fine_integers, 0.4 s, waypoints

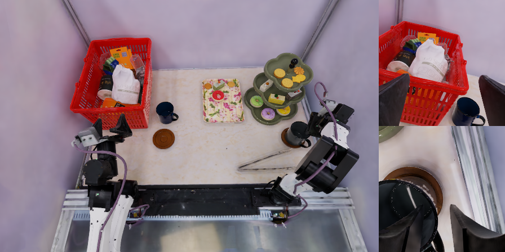R 278 -499 90, 59 -18 -79, -30 -95 0, 33. L 206 323 345, 94 15 31, 7 -97 25, 86. Camera -170 27 954, 49 3 -87, 0 -100 -4
27830,-49880,9019,28549,-4370,9768,3284,20606,32323,34526,17553,3768,24761,8620

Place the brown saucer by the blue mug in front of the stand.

27502,-49577,8926,28707,-4408,9543,3370,20595,32350,34549,17547,3774,24777,8620
